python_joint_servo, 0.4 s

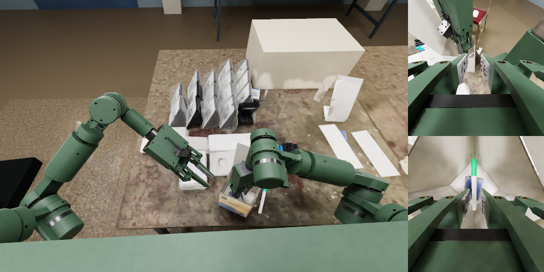R joints 140 -92 18 96 49 -109 -115, 360 -142 89, 0 -1 -100, 32 -95 1, 20. L joints -119 -97 134 -96 -59 95 50, 367 -14 211, -33 -66 -67, -90 43 1, 26. Torso joints 171. Base. Head -2 54. Camera 115 1 789, 59 -2 -81, -5 -100 -1
right.servo_j([2.441, -1.599, 0.322, 1.676, 0.863, -1.908, -2.009])
right.gripper.move(0.020)
left.servo_j([-2.069, -1.698, 2.338, -1.681, -1.035, 1.650, 0.876])
left.gripper.move(0.026)
torso.move(0.171)
base.move(0.000, 0.000, 0.000)
head.move(-0.035, 0.949)

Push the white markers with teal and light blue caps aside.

right.servo_j([2.466, -1.614, 0.351, 1.698, 0.891, -1.955, -1.990])
right.gripper.move(0.021)
